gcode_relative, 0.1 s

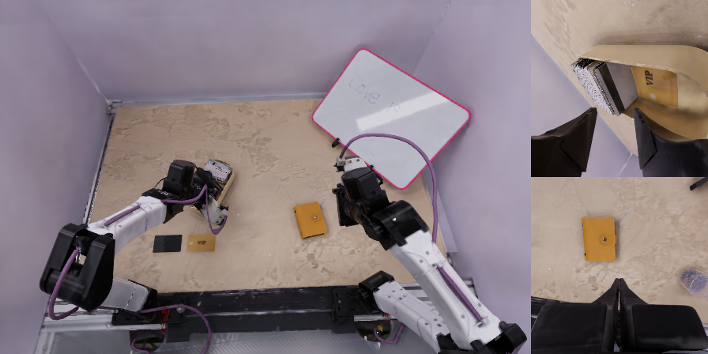R 206 -227 180, 58 9 -81, 15 -99 -1, 0. L 364 158 71, 49 -40 -77, -52 58 -63, 50. Camera -86 -27 938, 47 0 -88, -4 -100 -2

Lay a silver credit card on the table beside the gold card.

T2 G91 G1 X-0.1 Y0.0 Z-1.7 A0.0 B0.0 C0.0 S49.8
